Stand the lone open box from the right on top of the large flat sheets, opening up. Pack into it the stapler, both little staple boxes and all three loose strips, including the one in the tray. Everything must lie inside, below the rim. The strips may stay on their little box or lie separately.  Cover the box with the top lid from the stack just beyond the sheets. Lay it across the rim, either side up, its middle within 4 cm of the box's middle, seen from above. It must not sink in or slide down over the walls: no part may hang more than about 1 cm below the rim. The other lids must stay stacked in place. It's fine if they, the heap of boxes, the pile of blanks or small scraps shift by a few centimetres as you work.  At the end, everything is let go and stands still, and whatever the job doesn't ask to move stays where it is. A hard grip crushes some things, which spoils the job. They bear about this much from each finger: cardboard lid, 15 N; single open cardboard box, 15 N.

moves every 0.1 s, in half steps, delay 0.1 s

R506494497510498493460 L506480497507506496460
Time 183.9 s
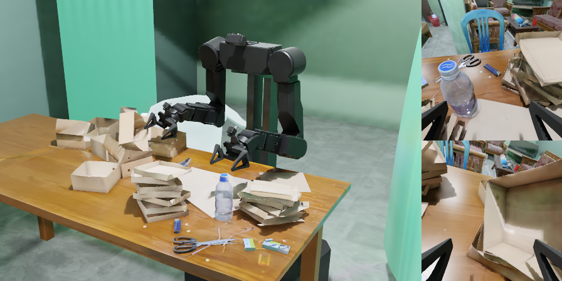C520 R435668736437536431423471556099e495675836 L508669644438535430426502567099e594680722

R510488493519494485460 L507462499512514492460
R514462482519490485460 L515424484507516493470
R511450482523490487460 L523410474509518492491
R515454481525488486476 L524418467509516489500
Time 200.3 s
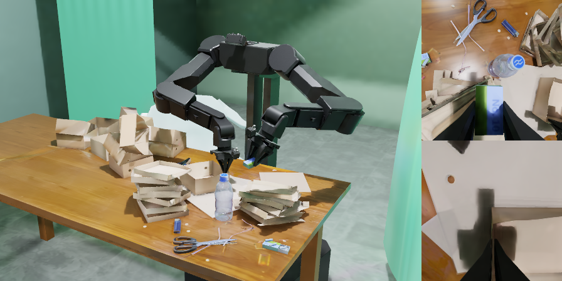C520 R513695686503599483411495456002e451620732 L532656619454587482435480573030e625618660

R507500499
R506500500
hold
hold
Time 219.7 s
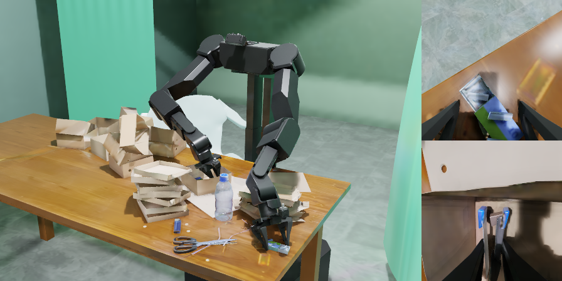C520 R505704687540592496417534455021e442633748 L551707570522582448409498458072e570637655

R500500500500500500516 L501504499500506500467
R499478501500498500512 L504504499500512500480
R497458500 L507504496501520499500
R493434498 L517504492502526496500
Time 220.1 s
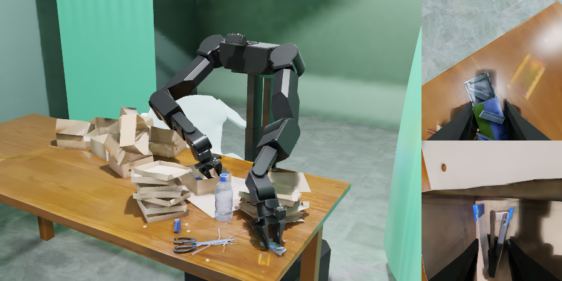C520 R505703688539592498417534455035e442632748 L545708570514584448406494466039e572638655

R490412492 L536498486499526493500
R483406491494502500500 L539498486498524491500
R478412496 L533498489499526493500
R475416499499510501500 L526498490500526494500
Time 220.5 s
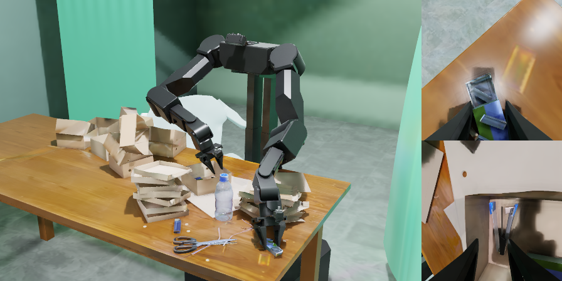C520 R505689687539592498417534455035e439627748 L546708569503585447401494484039e578639656

R472414496500518503500 L529498490499526493500
R465416494498526504500 L532500490500524492500
R461420495498530507500 L532500490500524492500
R458428498501534507500 L533500492500516492500
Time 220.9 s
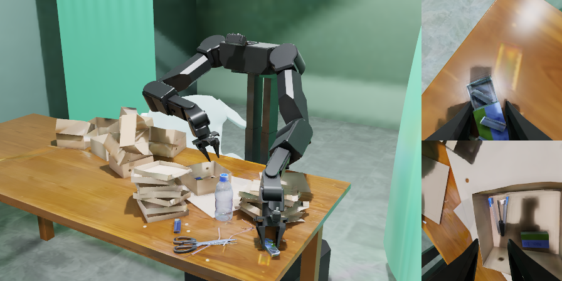C520 R500676686534594493409531472035e435621749 L544707568492585448400493503039e582638655

R459434497501534507500 L537502493500510492500
R455440495501534507500 L529502493500496492500
R451442493501536507500e479444503 L523500493499482490500
R440448487501536507500e480438502 L511500498499478493500
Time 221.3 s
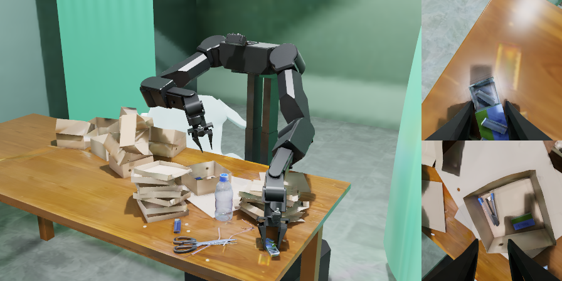C520 R494667685528595488404528499035e433615750 L549708567497586448400497499039e582637655

R427452479501532513500 L486498505500482497500
R425470479504530510500 L485500511501482499500
R425478476504528507500 L498498507501480499500
R415484469503528506500 L507496505499478499500
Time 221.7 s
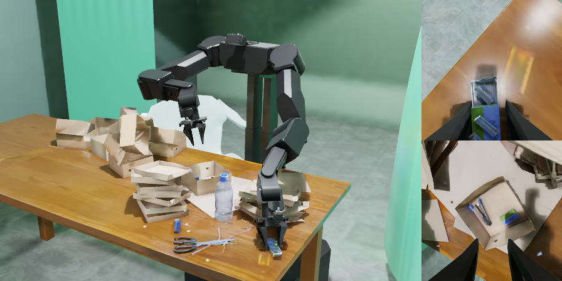C520 R483661681519597485404521516035e431608749 L548708568506586449401498485039e577637654

R412488466501524504500 L507496505500478497500
R411490464501522504500e490462507 L502498509501480499500
R410492466501522504500e491460502 L501498507500478500500
R406490464501522507500 L501500504501488501500
